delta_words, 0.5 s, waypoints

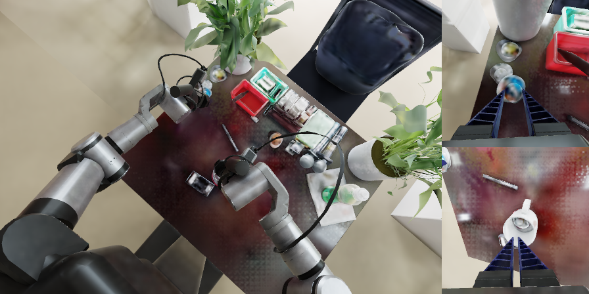R 13 811 87, -16 95 26, 73 29 -61, 11. L -74 882 434, 33 78 53, 85 0 -53, 40. Camera 932, 0 97 22, 100 0 0

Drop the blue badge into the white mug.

R right 18 up 96 away 11 tipaway 8 ccw 7 tipleft 25 open 13 L right 33 up 105 near 165 tipnear 5 cw 28 tipright 20 close 11
